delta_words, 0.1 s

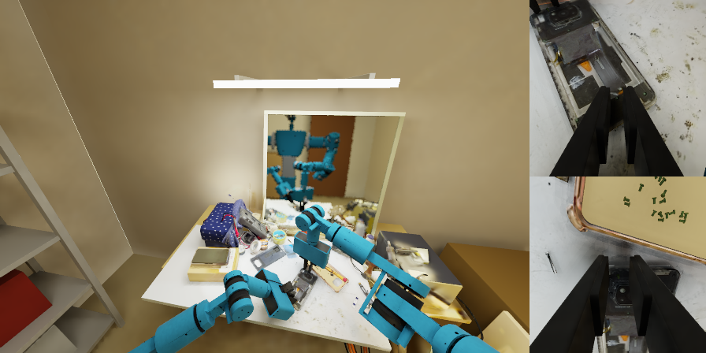R 186 699 528, 0 100 0, 78 0 -63, 15. L 98 699 400, 63 74 25, 37 0 -93, 10. Base. Camera 724, 0 44 90, 100 0 0

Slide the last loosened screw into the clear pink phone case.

R left 1 down 1 tipaway 0 close 5 L left 1 down 2 near 1 tipnear 1 tipleft 1 close 1 B500500500
